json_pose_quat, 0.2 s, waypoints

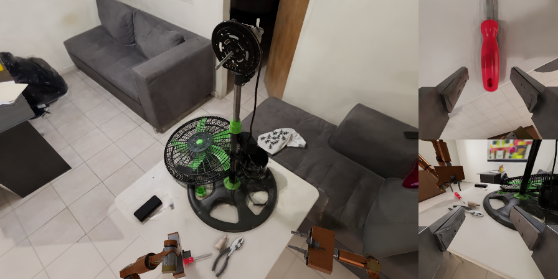R 598 -272 177, 30 93 -21, 95 -30 1, 50. L 501 206 59, 1 0 -100, -95 -33 -1, 46. Base. Head 0 60. Camera 297 36 1187, 63 7 -78, 9 -100 -2
{"right": {"position": [0.598, -0.272, 0.177], "rotation": [0.369, -0.626, -0.461, -0.509], "gripper": 0.050}, "left": {"position": [0.501, 0.206, 0.059], "rotation": [0.002, -0.814, 0.581, -0.003], "gripper": 0.046}, "base": [0.000, 0.000, 0.000], "head": [0.000, 1.050]}

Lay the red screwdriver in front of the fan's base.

{"right": {"rotation": [0.372, -0.623, -0.460, -0.511], "gripper": 0.051}, "left": {"position": [0.501, 0.206, 0.015], "rotation": [0.003, -0.815, 0.580, 0.002]}, "head": [0.000, 1.047]}
